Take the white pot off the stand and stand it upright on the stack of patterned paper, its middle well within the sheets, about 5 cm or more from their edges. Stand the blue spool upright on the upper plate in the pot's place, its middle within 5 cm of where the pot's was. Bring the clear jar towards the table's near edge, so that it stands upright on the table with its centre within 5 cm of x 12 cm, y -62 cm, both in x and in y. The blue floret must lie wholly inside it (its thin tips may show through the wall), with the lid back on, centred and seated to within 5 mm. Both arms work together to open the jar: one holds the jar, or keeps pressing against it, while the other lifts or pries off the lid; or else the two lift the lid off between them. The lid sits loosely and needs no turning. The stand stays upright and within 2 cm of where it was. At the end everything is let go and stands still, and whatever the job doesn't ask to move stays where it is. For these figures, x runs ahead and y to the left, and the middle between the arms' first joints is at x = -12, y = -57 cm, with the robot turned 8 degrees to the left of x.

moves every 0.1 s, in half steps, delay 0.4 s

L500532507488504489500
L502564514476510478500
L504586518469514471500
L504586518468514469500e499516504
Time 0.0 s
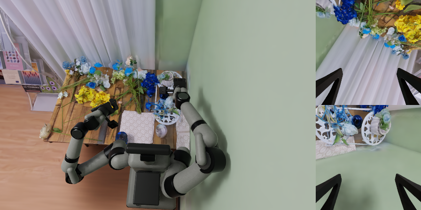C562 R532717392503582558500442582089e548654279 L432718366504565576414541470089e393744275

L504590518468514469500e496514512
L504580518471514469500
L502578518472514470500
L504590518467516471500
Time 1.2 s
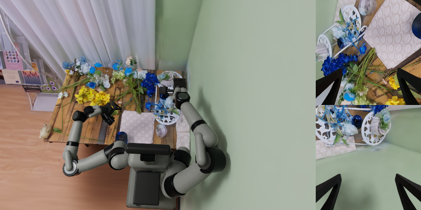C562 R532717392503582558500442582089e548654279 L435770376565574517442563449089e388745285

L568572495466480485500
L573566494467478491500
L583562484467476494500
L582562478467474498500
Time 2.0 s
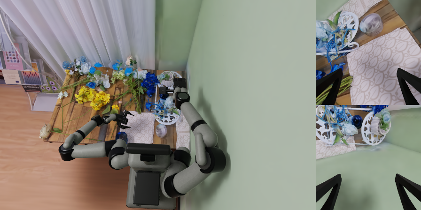C562 R532717392503582558500442582089e548654279 L459803373581559503477536410089e385731306

L584564459466474500500e601460654
L575556461469482502500
L545532476483492503500
L513518485495500504500
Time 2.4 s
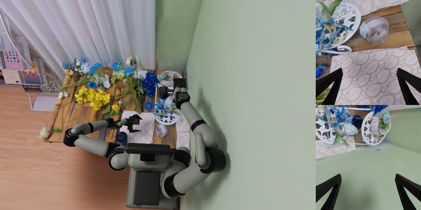C562 R532717392503582558500442582089e548654279 L477816369580560508500513401089e394724326

hold
hold
hold
hold
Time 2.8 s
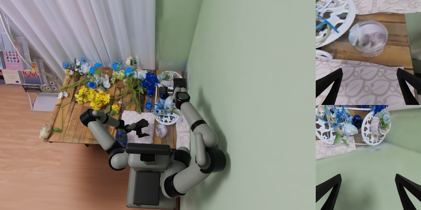C562 R532717392503582558500442582089e548654279 L487822364579562506507500400089e409719345

L497476498
L494450498
L494416505
L488404513e471420465
L490412510e474428461
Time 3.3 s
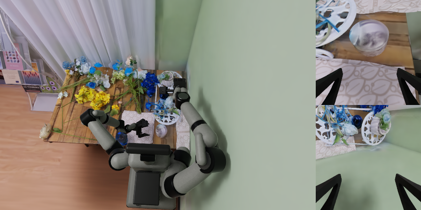C562 R532717392503582558500442582089e548654279 L486820363578562506508499400089e408715344

L493424510
L496456505
L500480503
L501496498
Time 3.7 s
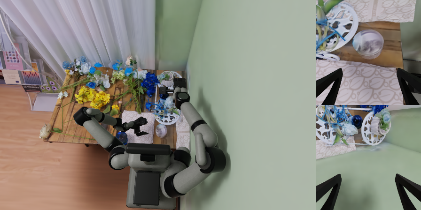C562 R532717392503582558500442582089e548654279 L484806365578562507509500400089e405705341

hold
hold
hold
L497498500e496500495
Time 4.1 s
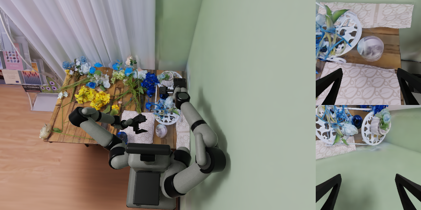C562 R532717392503582558500442582089e548654279 L483801365578562508509501400089e404699338

L485498507502500501500e488500486
L469500515504498505500e476502475
L459500520507496507500e464506461
L451498524508494506500e457512450
L446500523508492506500e452520440
L446504523507492507500e450532432
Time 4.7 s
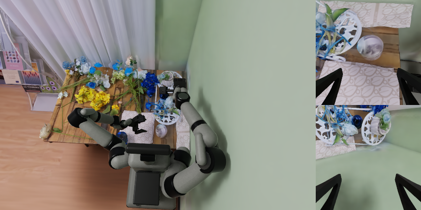C562 R532717392503582558500442582089e548654279 L480801365577563508510500400089e401700334

L454508519506492505500e453544429
L467510515503492502500e457556430
L483516507e465568433
L503514507504496498500e476578438
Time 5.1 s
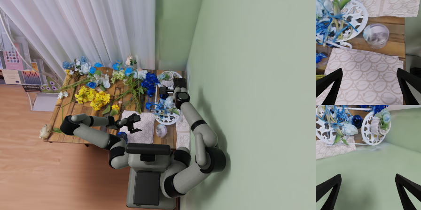C562 R532717392503582558500442582089e548654279 L469803368573567513515503401089e393705324

L519516504501498496500e486586448
L541512505500502493500e496592458
L557504509503504492500e505592472
L570500506503506492500e516588482
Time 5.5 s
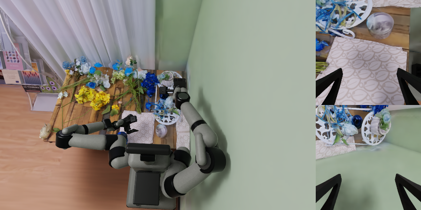C562 R532717392503582558500442582089e548654279 L465808367571569516519503402089e386717311

L574498499500508493500e523582492
L575490505503508492500e527574500
L570486509505508494500e528562505
L561486504504508495500e526550509
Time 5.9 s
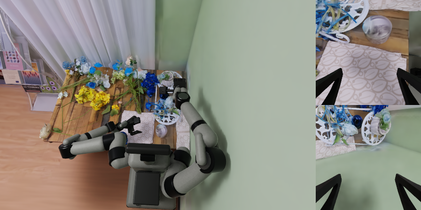C562 R532717392503582558500442582089e548654279 L477811365575565511515499401089e387736304

L544488507502506497500e520536510
L525492506e513520507
L507498507e505508504
L498500506
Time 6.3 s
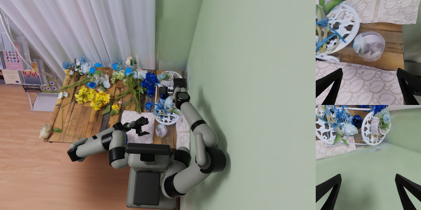C562 R532717392503582558500442582089e548654279 L490810364578562507510499401089e390747303

L498500503
L496502505
L496502505
L498502503
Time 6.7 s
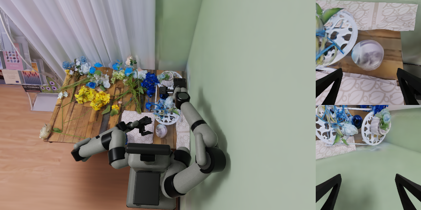C562 R532717392503582558500442582089e548654279 L493808364579561506509499400089e392751304

L498502503
hold
hold
hold
hold
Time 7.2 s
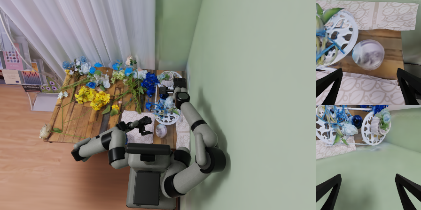C562 R532717392503582558500442582089e548654279 L493809365579561506509499400089e393752304

L502532501
L503566502
L510596500
L520608497498502496500e544562494
L534590497e547558500
L547562500
L553520509504500495500
